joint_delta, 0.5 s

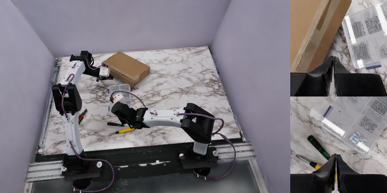R joints 65 103 66 -8 20 20, 236 85 91, 58 44 -68, 59 -81 -2, 0. L joints -4 142 126 -69 60 103, 495 144 94, -3 -86 -52, -94 20 -28, 0. Camera -129 -25 949, 48 -3 -88, -9 -100 -2

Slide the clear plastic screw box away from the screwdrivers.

R501499499500516500500 L493499498499490502500
